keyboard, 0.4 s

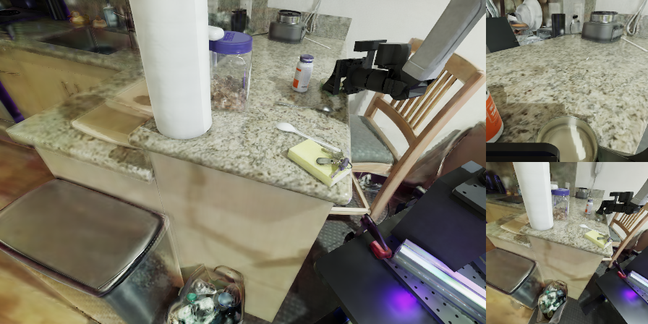R 327 319 756, -40 23 89, 91 0 41, 74. Camera 328, 4 67 74, 100 -6 0

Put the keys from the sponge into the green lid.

> d6 r6 s12
